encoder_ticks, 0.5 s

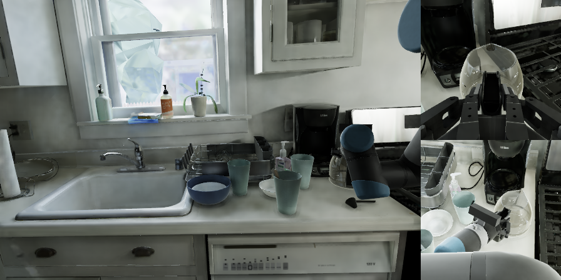R joints -203 -60 124 -213 -121 17, 571 -231 147, 48 -76 -44, -84 -54 0, 27. Camera 61 629 426, 86 -47 -22, -49 -87 -5
-259,1363,3462,-378,675,2241,27

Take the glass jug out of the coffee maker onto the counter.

-259,1374,3464,-391,674,2241,0
